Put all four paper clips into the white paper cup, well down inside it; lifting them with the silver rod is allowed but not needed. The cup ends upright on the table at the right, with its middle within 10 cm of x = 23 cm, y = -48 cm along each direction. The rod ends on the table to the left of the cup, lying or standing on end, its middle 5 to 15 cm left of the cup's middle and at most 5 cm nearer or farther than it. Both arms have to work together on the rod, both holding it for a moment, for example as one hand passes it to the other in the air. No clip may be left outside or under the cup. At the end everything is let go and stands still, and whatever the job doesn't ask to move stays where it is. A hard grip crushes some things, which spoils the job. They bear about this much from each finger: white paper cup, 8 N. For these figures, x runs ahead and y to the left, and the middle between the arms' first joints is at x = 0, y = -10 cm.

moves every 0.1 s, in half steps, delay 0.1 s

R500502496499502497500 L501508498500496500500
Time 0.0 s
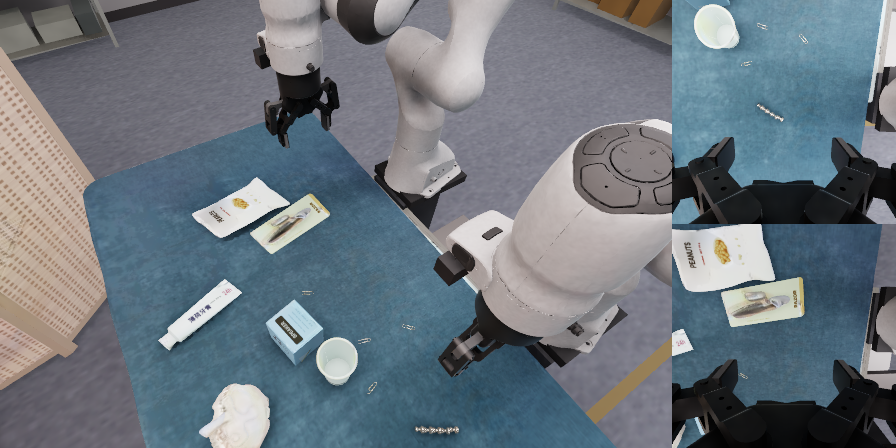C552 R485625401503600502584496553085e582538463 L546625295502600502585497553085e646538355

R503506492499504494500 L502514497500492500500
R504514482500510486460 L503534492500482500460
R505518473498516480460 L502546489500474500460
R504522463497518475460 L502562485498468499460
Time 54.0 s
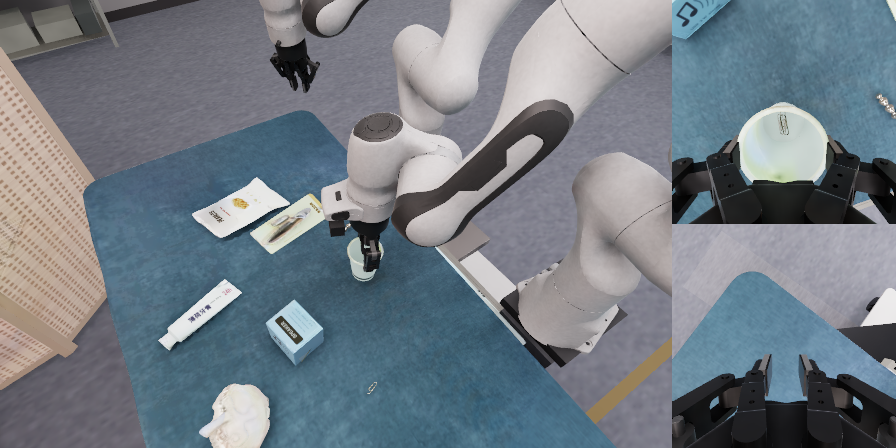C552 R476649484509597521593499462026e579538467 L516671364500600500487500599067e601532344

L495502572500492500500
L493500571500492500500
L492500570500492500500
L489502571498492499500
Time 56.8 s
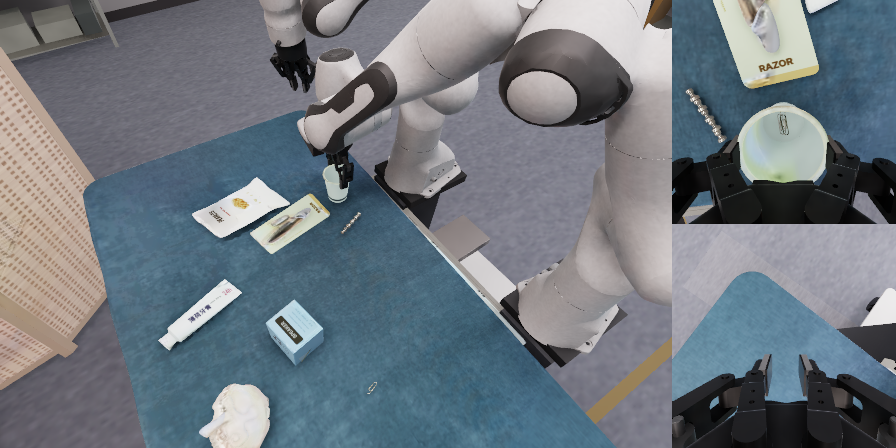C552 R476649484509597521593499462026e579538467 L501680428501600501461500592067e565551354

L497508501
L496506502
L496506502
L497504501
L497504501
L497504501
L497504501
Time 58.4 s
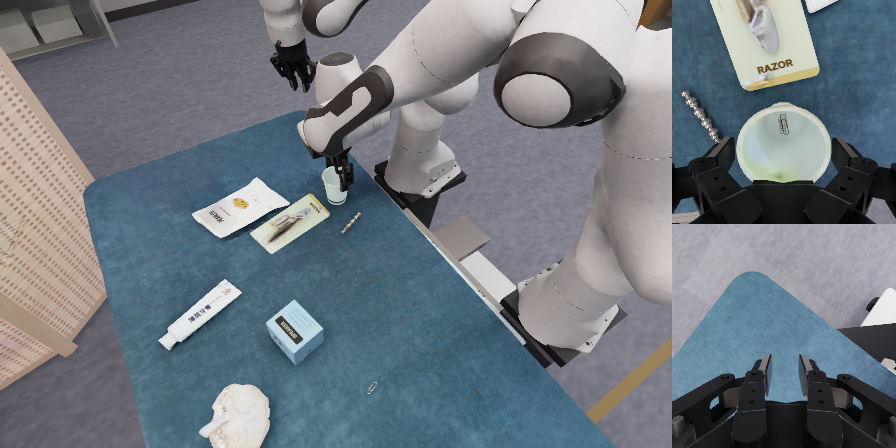C552 R476649484509597521593499462026e579538467 L501681428500600501460500592085e565551355

L500486500
L502466501
L504450500
L505442492
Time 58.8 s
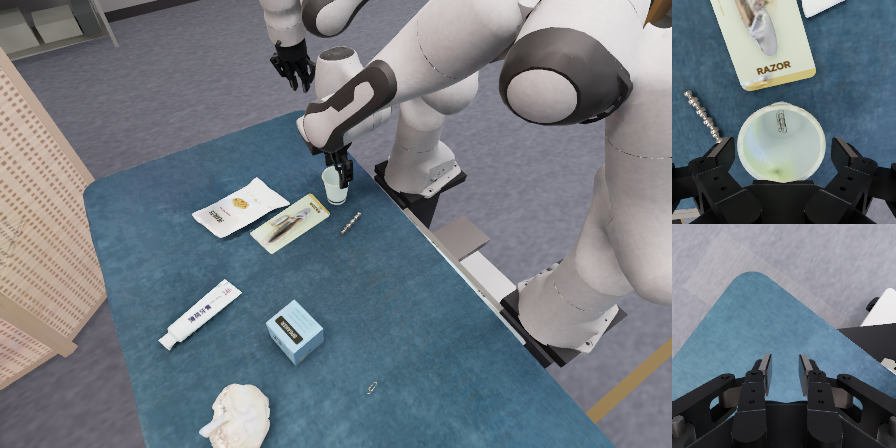C552 R476649484509597521593499462026e579538467 L500676429499600501460499592085e567549354

L506446483
L508468465499498497460
L510484454499496497460
L513500442501496498460
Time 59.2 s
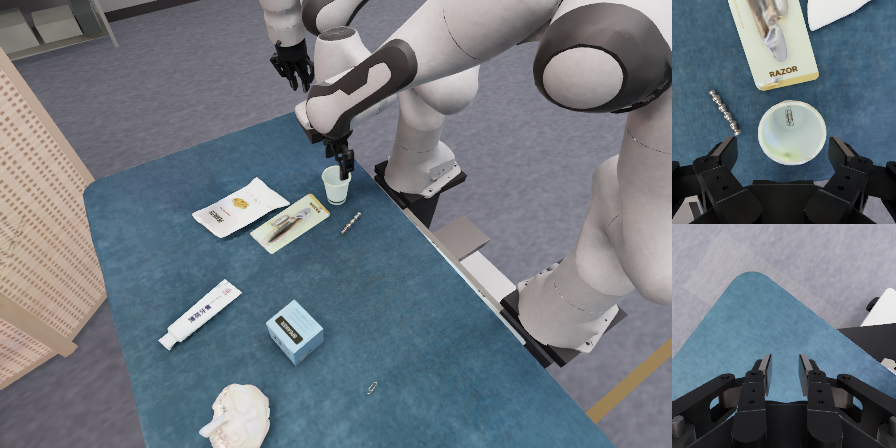C552 R476649484509597521593499462026e579538467 L501668422500600499459501591071e573544351

L514506436503496499460
L514508431502494501463
L512508432500494500473
L512508435500496500483
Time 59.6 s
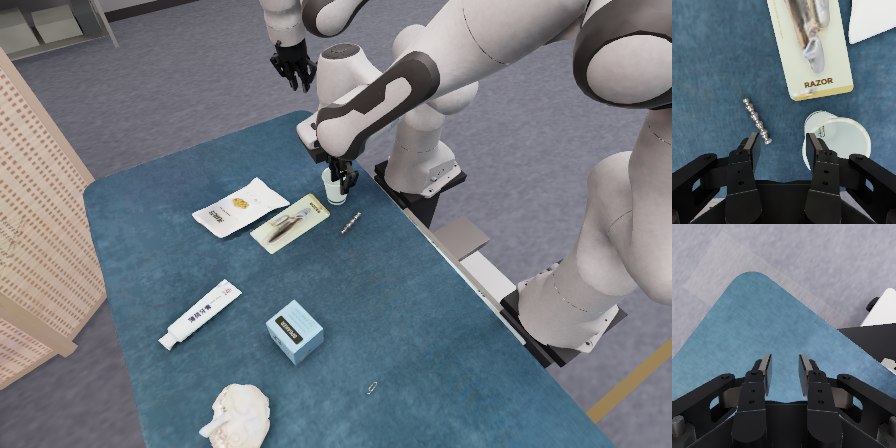C552 R476649484509597521593499462026e579538467 L503670409500600500455500589031e578540348

L513510433501496498492
L513510430502494501500
L512508432502494501500
L512508435500494500500
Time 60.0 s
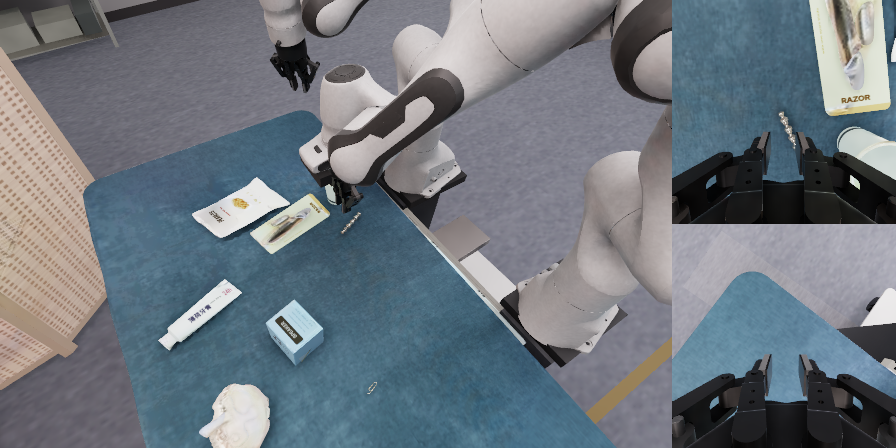C552 R476649484509597521593499462026e579538467 L505672394500600500451500587023e583538345

L512508435
L511508434500496500500
L512510432502494501500
L512510432502494501500
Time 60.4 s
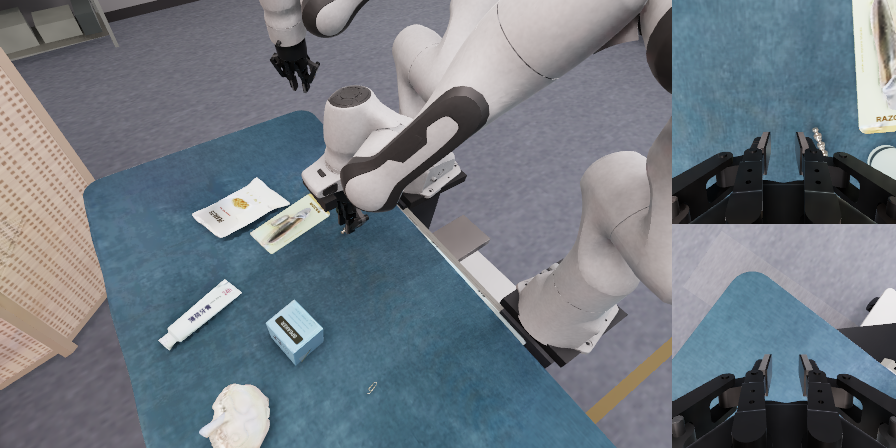C552 R476649484509597521593499462026e579538467 L506674380500600500447500585023e587536343

L512510432502494501500
L512508432
L512508435500496500500
L512508435501494498500
